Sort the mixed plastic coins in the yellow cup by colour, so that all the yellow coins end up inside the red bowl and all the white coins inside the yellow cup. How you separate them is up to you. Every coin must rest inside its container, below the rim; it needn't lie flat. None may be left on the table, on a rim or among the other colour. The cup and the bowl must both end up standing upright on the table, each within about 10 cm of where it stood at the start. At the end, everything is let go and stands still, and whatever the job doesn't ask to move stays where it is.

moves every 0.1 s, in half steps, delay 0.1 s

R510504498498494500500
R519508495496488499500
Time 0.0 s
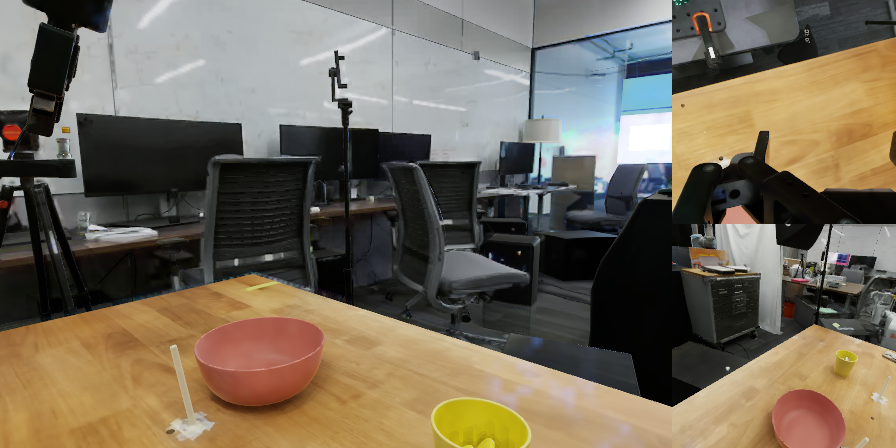C508 R423493371466594507454477586088e385396270

R541518489489476498500
R561522486485466496500
R584530482477454498500
R600536481473444498500
R616542481467436499500
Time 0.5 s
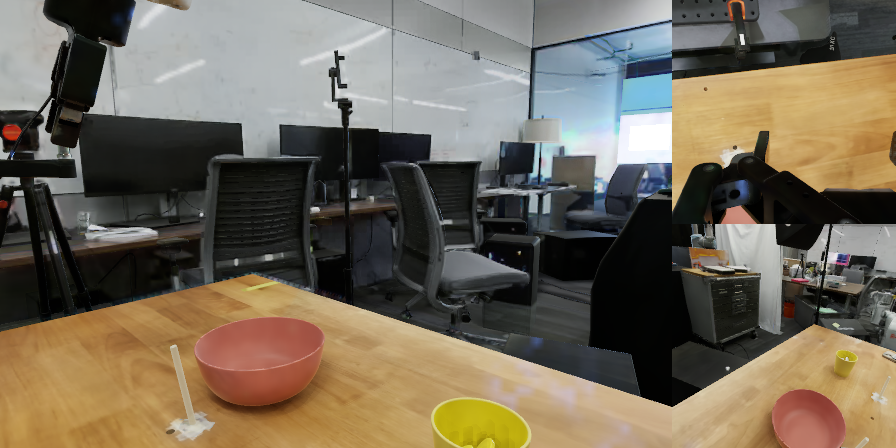C508 R432498367470595492436486576088e391395277

R625546481465430500500
R629548483464428500500
R631548482463428498500
R633548482463428498500
R633546482465426498500
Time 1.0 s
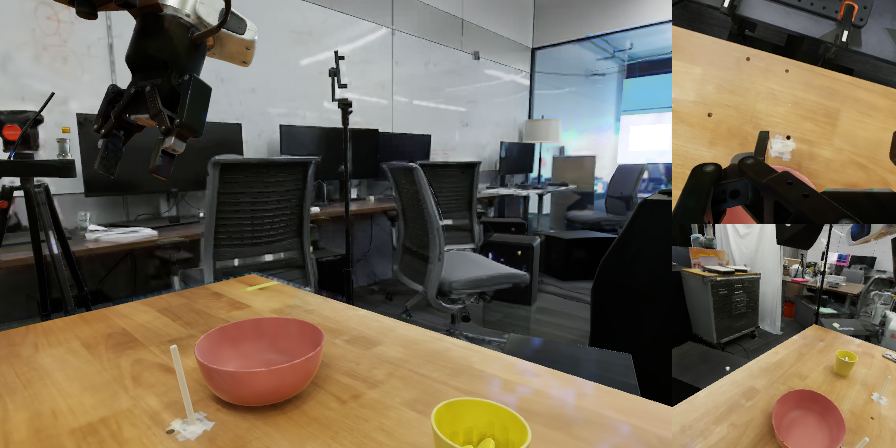C508 R453508362484591462409502542088e406397294

R631544482465426498500
R629542481463426498500
R629540481463428496500
R627540483463428496500
R625542485465428496500
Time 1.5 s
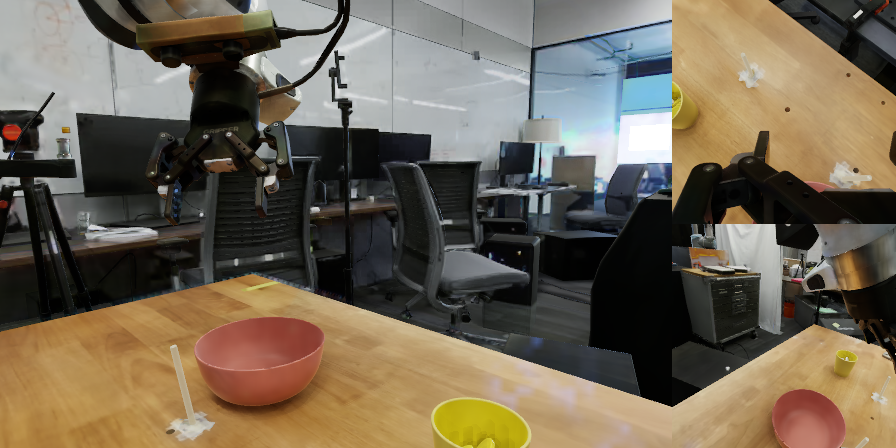C508 R477518356510580441400509496088e416403307

R628544487467426495500
R628548489469426495500
R628550487469426495500
R617558483469426497500
R606562480469426497500
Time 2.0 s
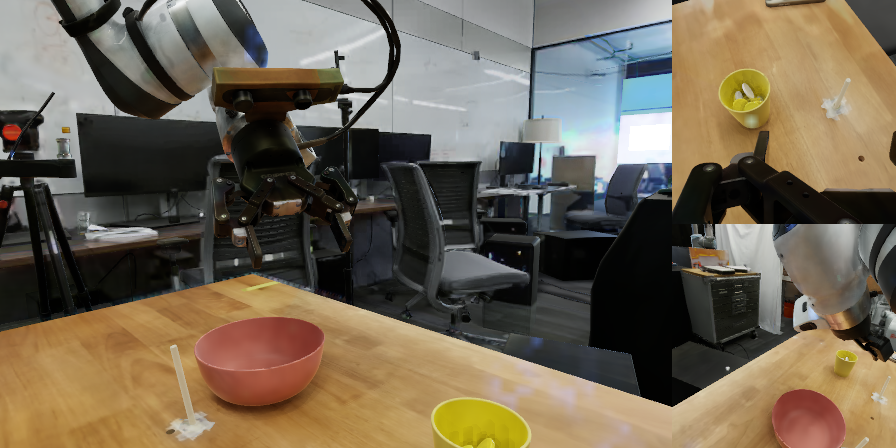C508 R502528351545564437416506446088e424410314

R595576474477442498500
R588586469484458499500
R574590467492476501500
R566590469496486503500
R549574480500494500500
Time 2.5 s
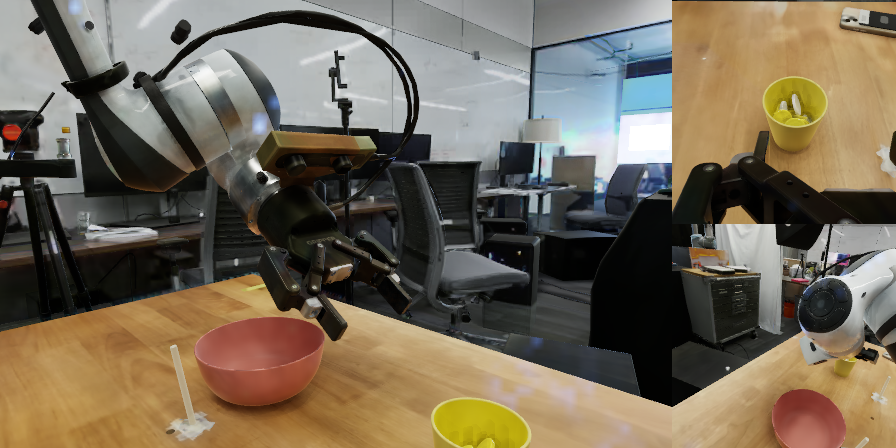C508 R515542345557558442429499429088e430415318

R539558491
R527534504506498497500
R520518511506498497500
R516506513506498497500
R516500512506498497500
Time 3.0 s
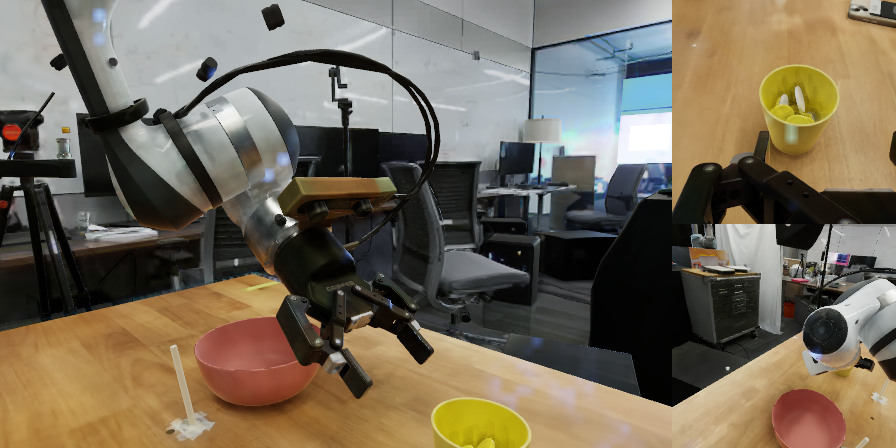C508 R518550342557558441430498429088e434419321

R516500510506498497500
R514500510506498497500
R511500506
R509502503
R504502501
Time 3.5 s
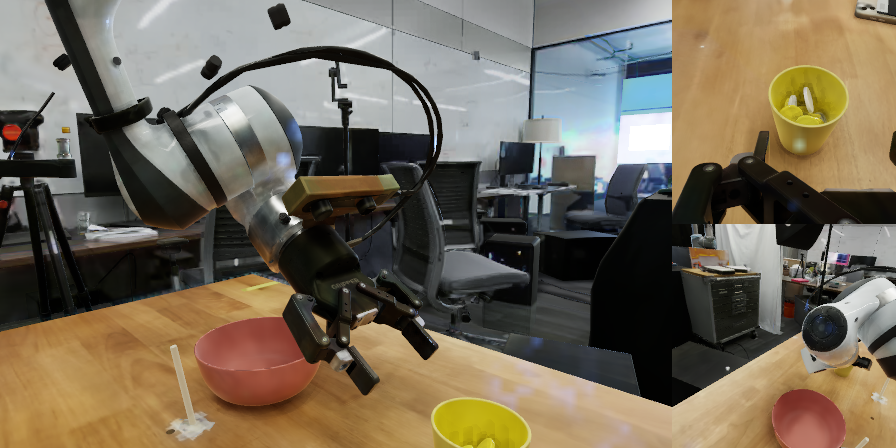C508 R519550344558558443430500428088e434419321

hold
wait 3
R513514492
R526530484
R540546473
R549556464
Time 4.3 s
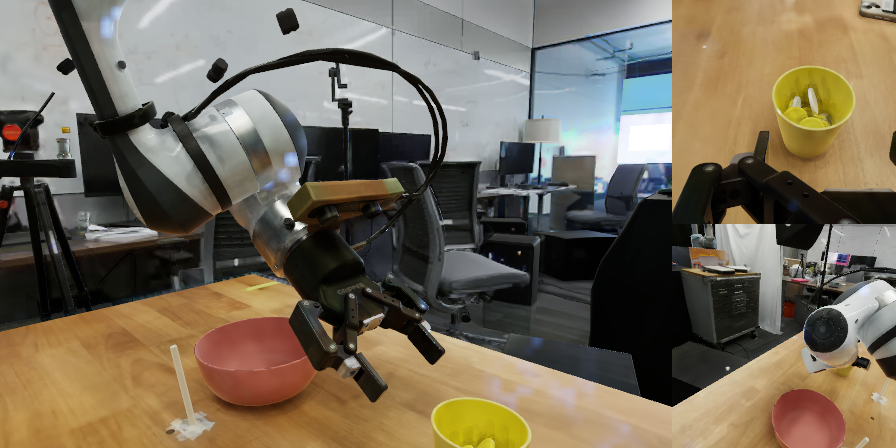C508 R522552342559558444430501428088e436421321

R550556459
R548552460
R541542467
R536534474
R524520486
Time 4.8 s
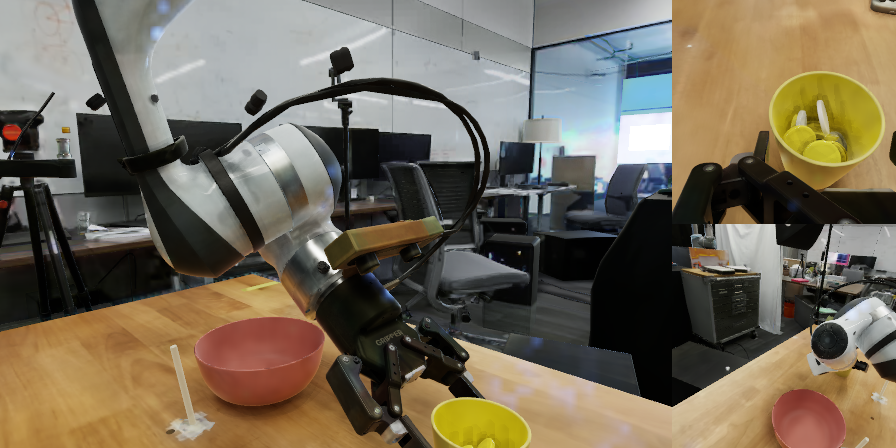C508 R530562334558558443430500429088e442426322

R513510496
R505502503
R501498506
R499498504
hold
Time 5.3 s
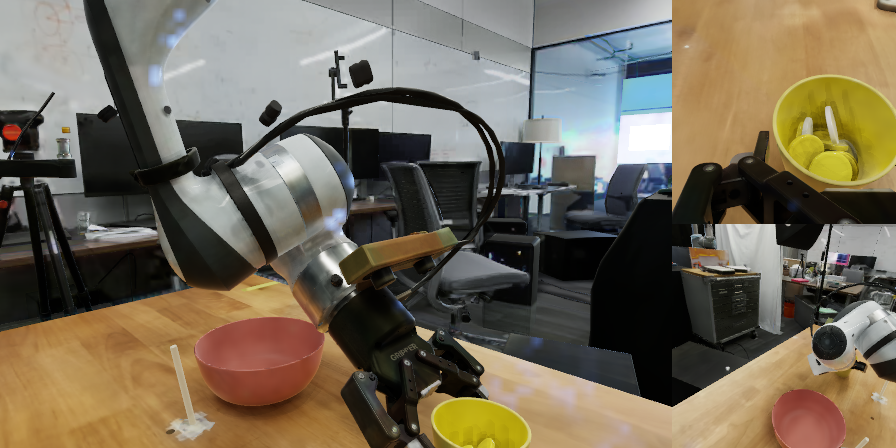C508 R532563333558558443430501428088e444428322

hold
hold
hold
hold
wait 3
R497500496498500500460
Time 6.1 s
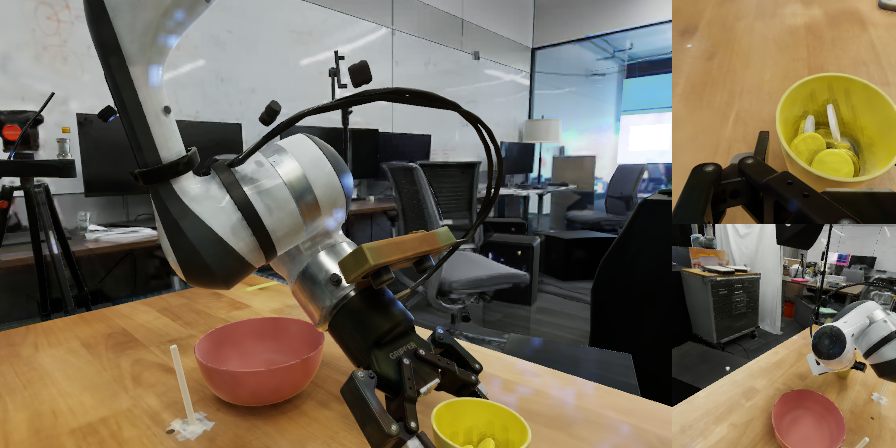C508 R532563334559558444430501428088e444428322

R499500496498500500460
R499500496498500500460
R500498498498500500460
R500498498498500500460
R500498498498500500460
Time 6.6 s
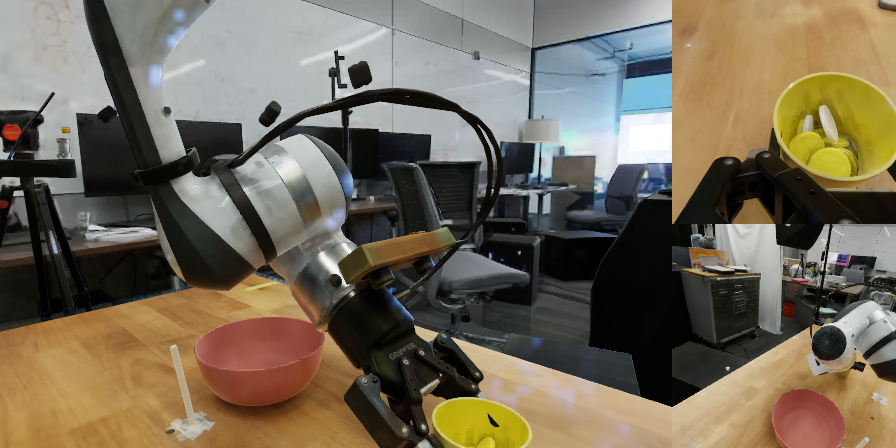C508 R532563334558558444430501428072e444428322

R500498498498500500460
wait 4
R500478498
R500458498
R498422500
R496388501
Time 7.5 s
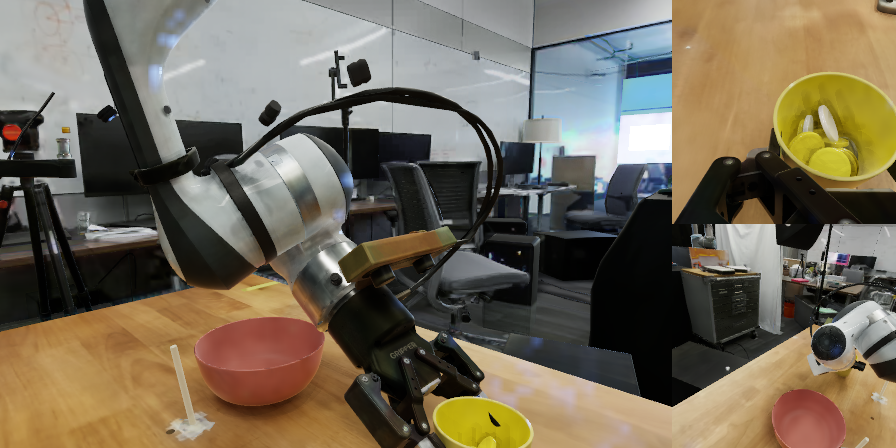C508 R533561333559557443431500428072e442426321

R480360512
R463348520
R429370546514502514490
R400398567527500526490
R378438585532500535490
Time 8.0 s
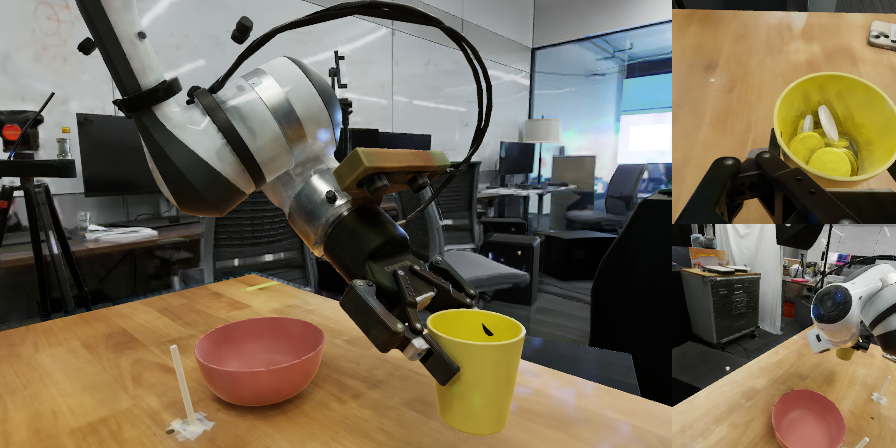C508 R526539342555563446430500428072e433415315

R372468596536500537490
R371490605538498536490
R374502608538498536490
R376504610538498536490
R379502611538498536490
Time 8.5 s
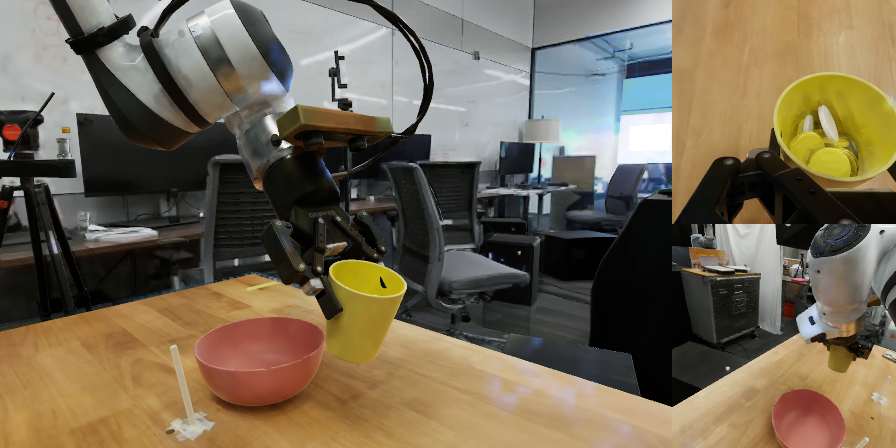C508 R501539362538584461430498429072e426408311

R383498613540498534490
R383496615540500534490
R389494610540500532490
R394494607538500532490
R412492592535500527490
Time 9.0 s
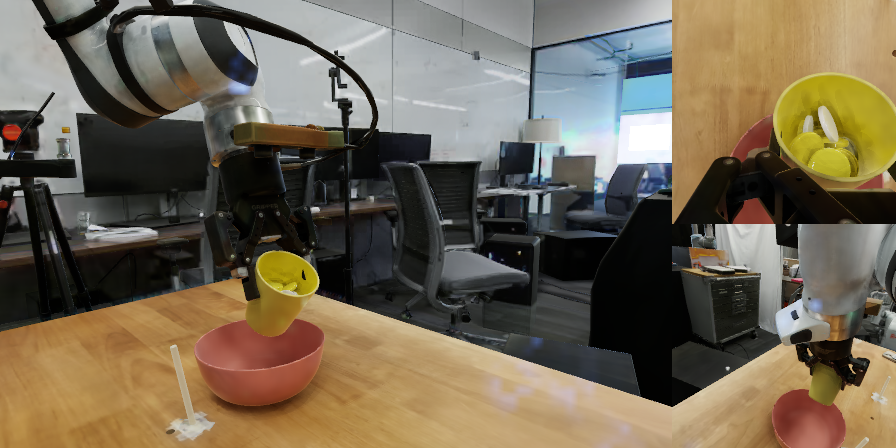C508 R480541381520595477430498429072e423407311

R428492581530500523490
R451490561525500516490
R467490546522500513490
R485490531517500507490
R497490521513500504490
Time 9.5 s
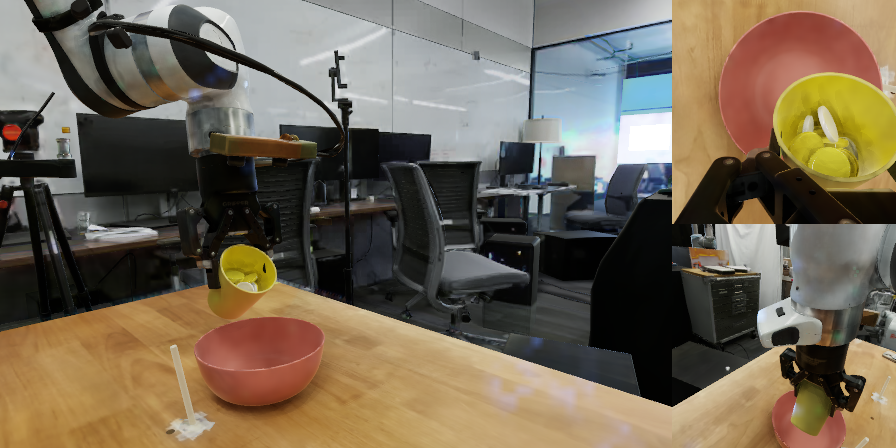C508 R469541391510599487430498428072e422407311

R505490515511500502490
R506488513511500502490
R506488513511500502490
R504488513511502502490
R504490512508502501490
R503490506
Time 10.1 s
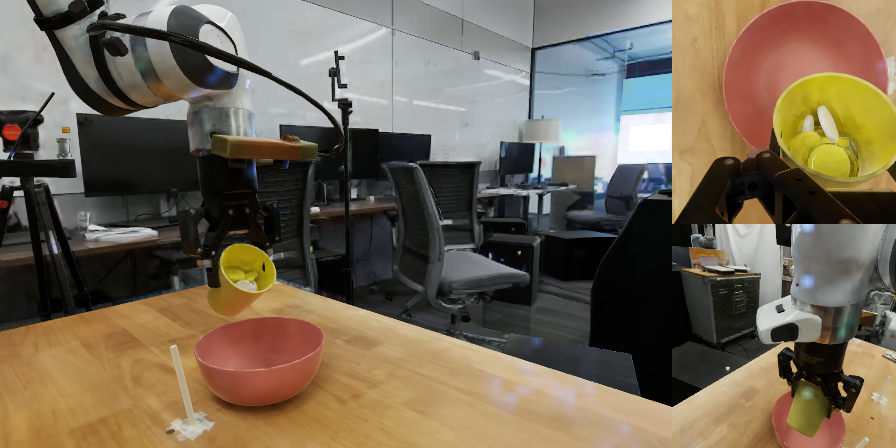C508 R469541393509599491430500428072e422407311

R500492502
R498494498
R497496496
hold
hold
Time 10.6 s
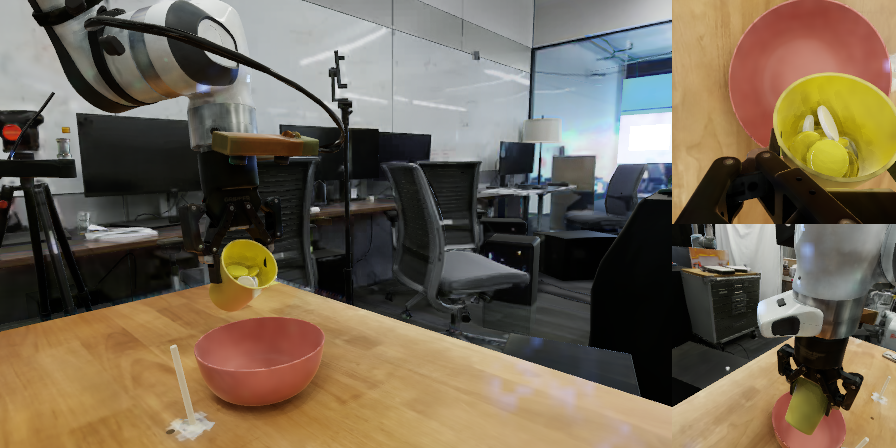C508 R469540393509599492430501429072e422406310

hold
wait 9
R501506504505500505490
R499512506512500512490
R497522509522500521490
R496530511527498530490
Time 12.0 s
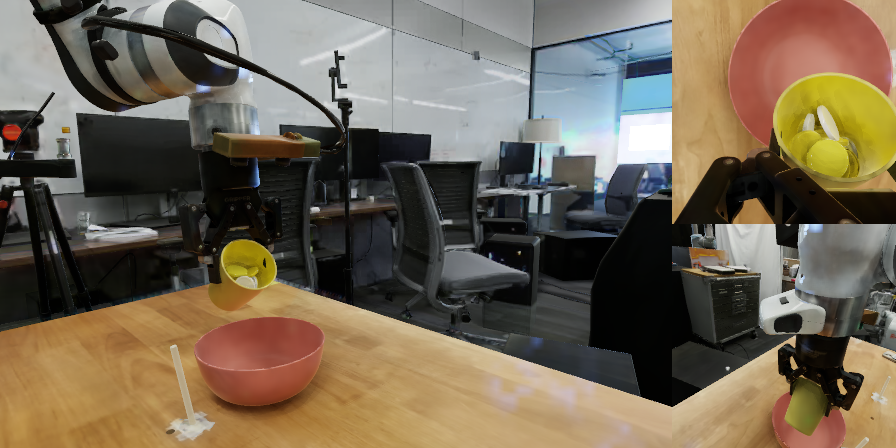C508 R469540394504600497430501429072e423407309

R492538513535498537490
R491542518539498540490
R493542517539498538490
R493538517536498537490
R492532515534498535490
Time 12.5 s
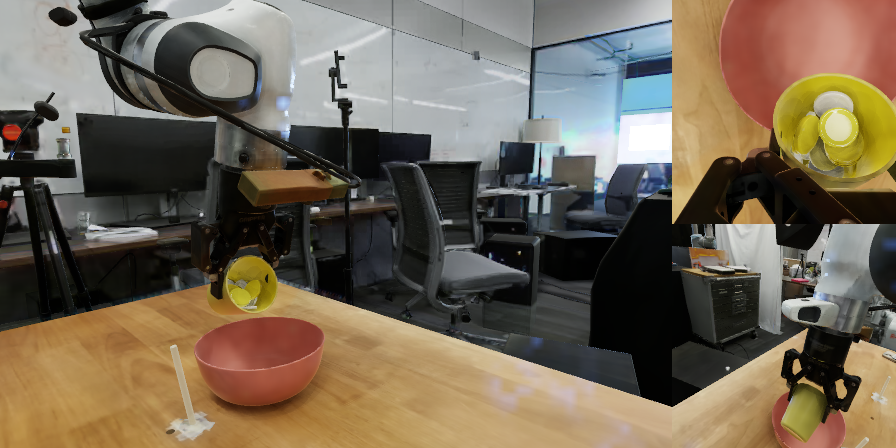C508 R468546395479595522429500430072e432409305

R491526518534496533490
R491522518532496531490
R491520520529496530490
R491514522527496528490
R490510524525496526490
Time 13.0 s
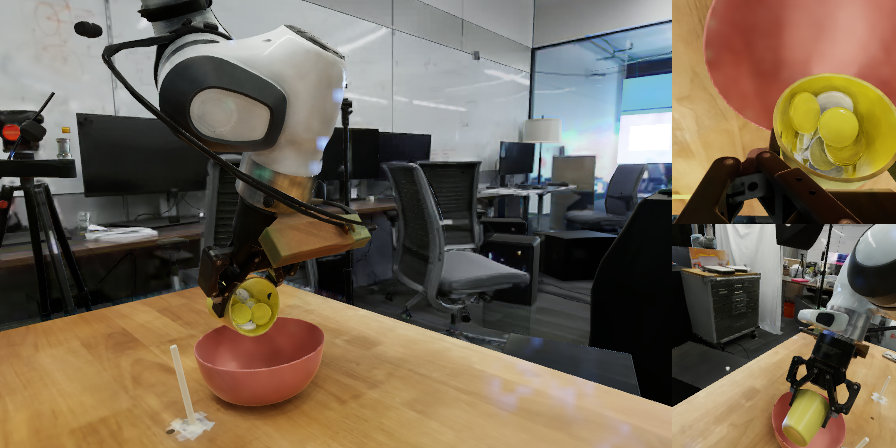C508 R468550394465585538429502430072e442414300

R488504526523496527490
R488502526523496527490
R488498524520496525490
R490498524520496525490
R489496522520494523490
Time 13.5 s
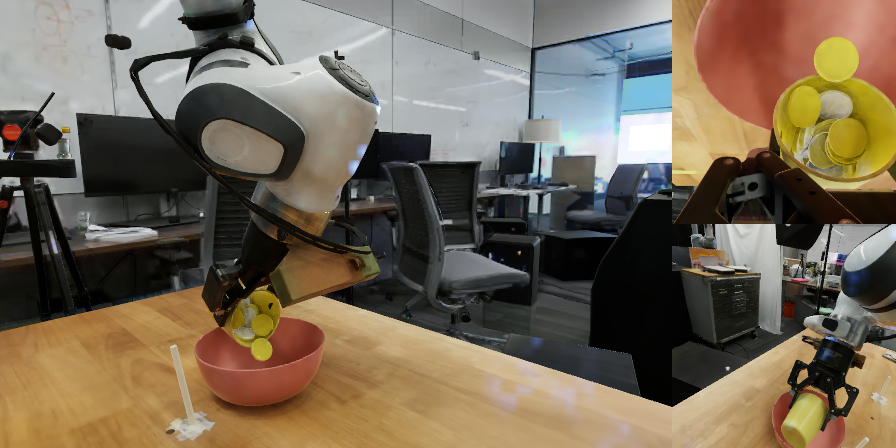C508 R468552394456577547428501430072e449418296

R489496522520494523490
R489494522520496523490
R490494524520496525490
R489496522522496525490
R491496522522496525490
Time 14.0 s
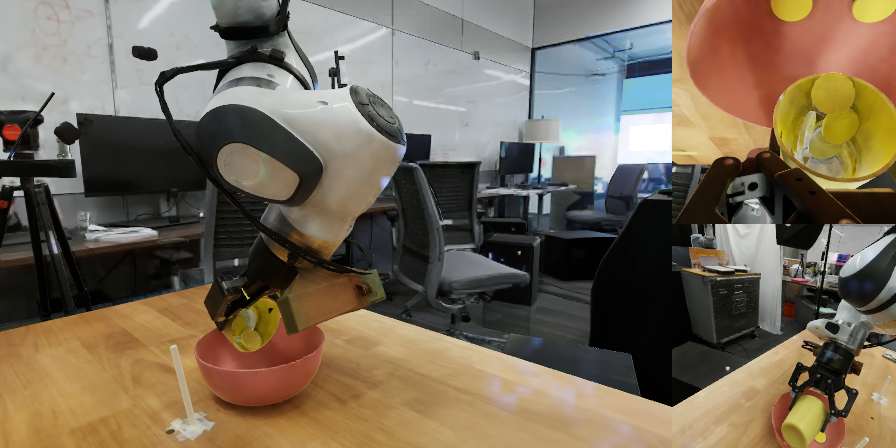C508 R468553395449568553429501430072e455423292

R493496521522496523490
R493496521522496523490
R495496521525496526490
R495496519527496528490
R497496517527496528490
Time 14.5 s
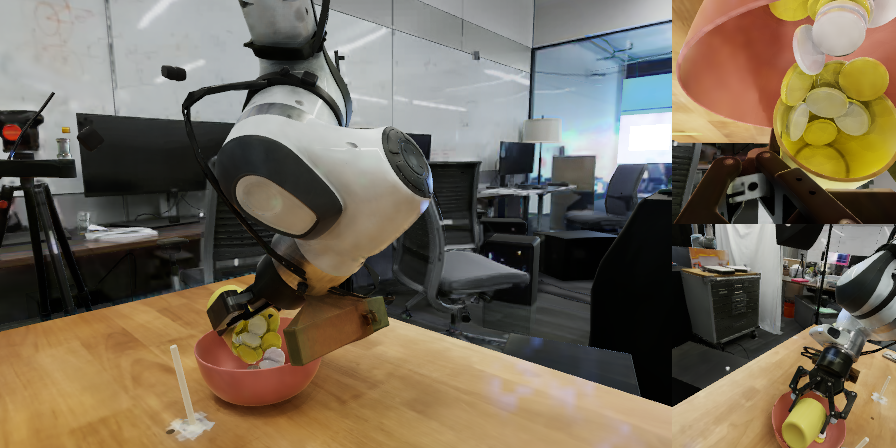C508 R467554395442556559429500430072e461430289

R499496516527496528490
R499494518522498521490
R497492519517498515490
R495490519512496510490
R491486518508496509490
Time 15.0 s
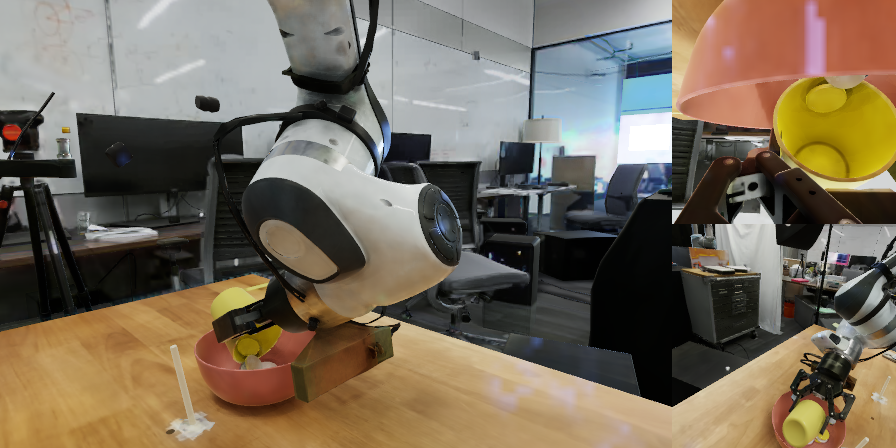C508 R468555395439547564428500430072e465436285

R490484516507496507490
R492486513505496507490
R494490511505496505490
R497496507503498504490
R499502504
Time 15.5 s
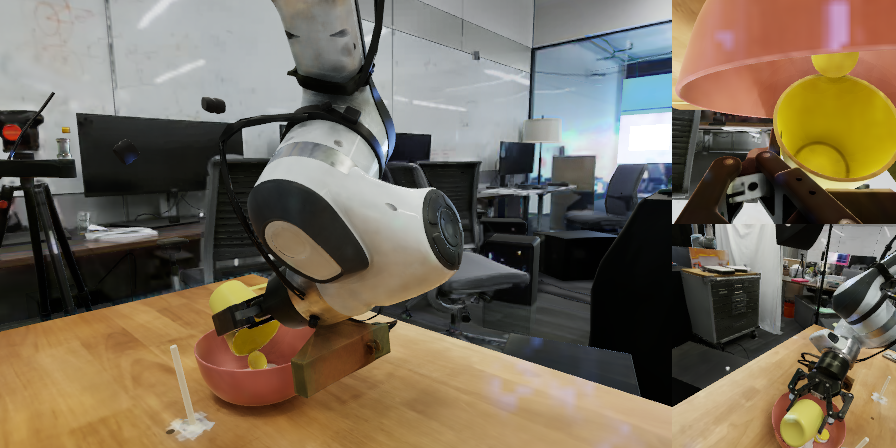C508 R467553396437544564429501429072e466437285

hold
hold
hold
hold
hold
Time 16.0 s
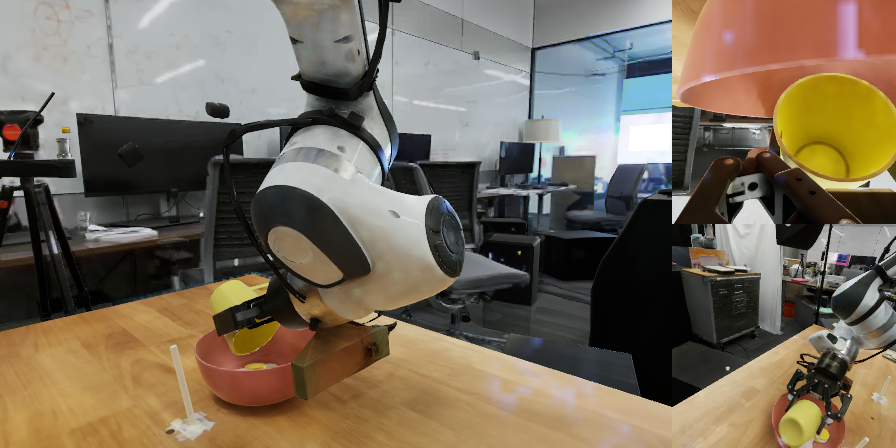C508 R467553397436543564429501429072e465436286

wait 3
R501500496
R501500496
R501488496493498493490
R503474493488498488490
R504452489478498477490
R506434485466500469490
R518434464452500455490
R530438446442500445490
R551458418435502436490
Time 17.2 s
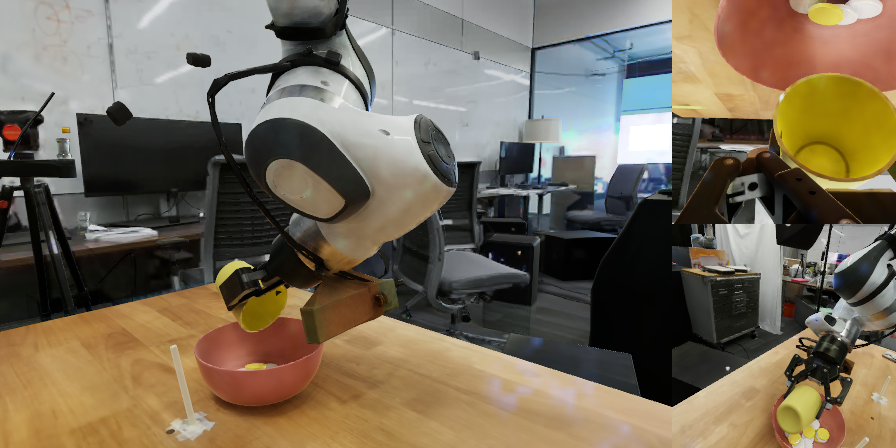C508 R471543397443561555431501428072e455424290

R570476399430504431490
R586490384429506429490
R592494381431506428490
R592496385436506430490
R591496392438506429490
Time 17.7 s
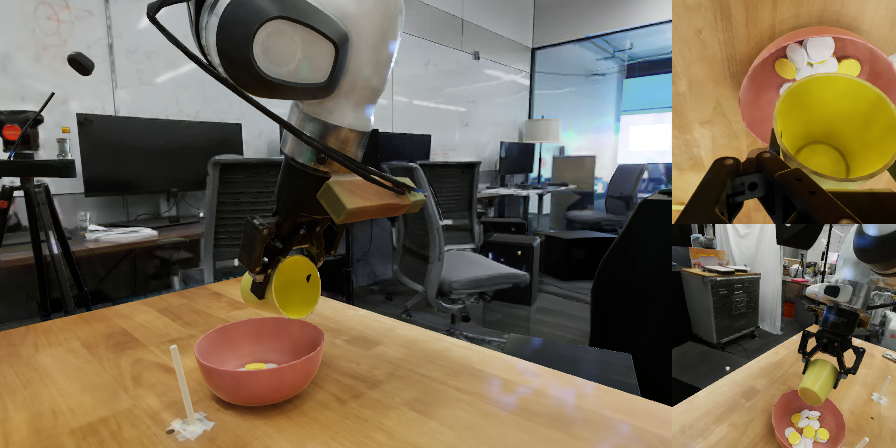C508 R489540377482597515432498426072e435409297

R590496396440506431490
R589496402442506431490
R588500406444506432490
R584506407442504435490
R580522408443504438490
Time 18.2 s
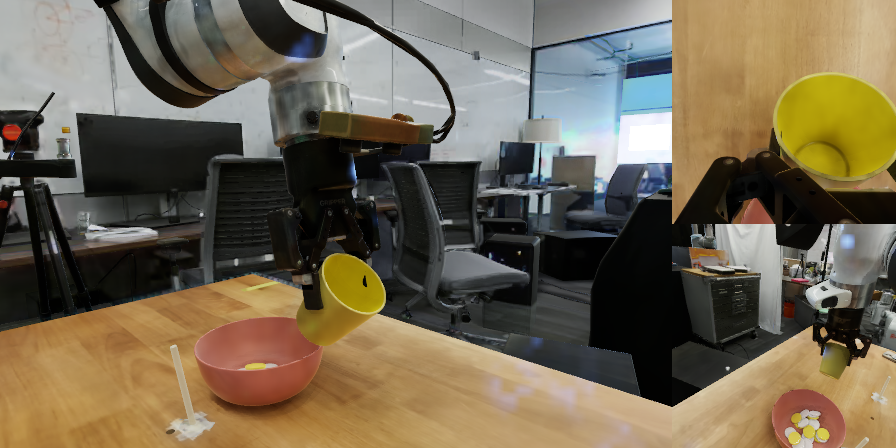C508 R506539360522595479432499427072e430407302

R579540414445504438490
R575566427450504443490
R573584439453502447490
R561590455458502456490
R553590467465502461490
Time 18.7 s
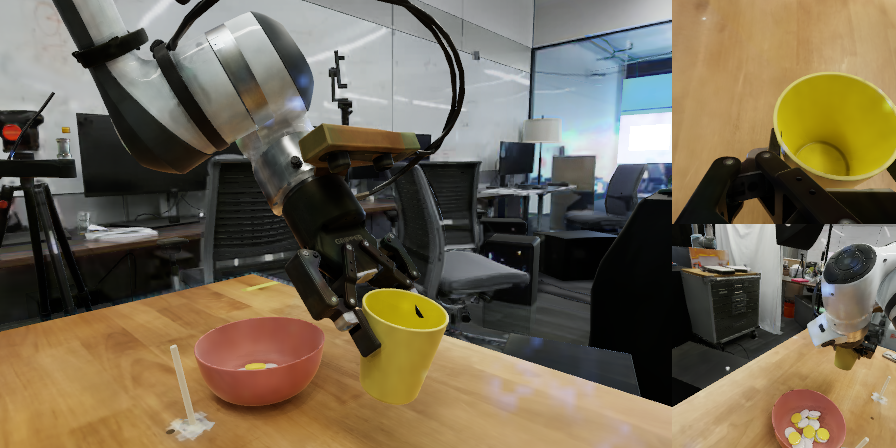C508 R519545344552569450431499428072e433413311

R538592484478500475490
R527594493488500486490
R516582499495500493490
R512566500
R506554501
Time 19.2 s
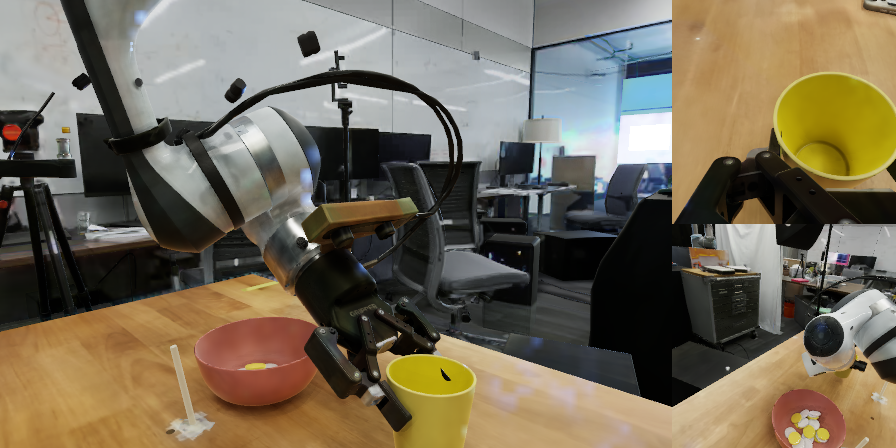C508 R524558341558558443430499429072e440424321

R503546504
R498536502
R498530502
R496526501
R496524501
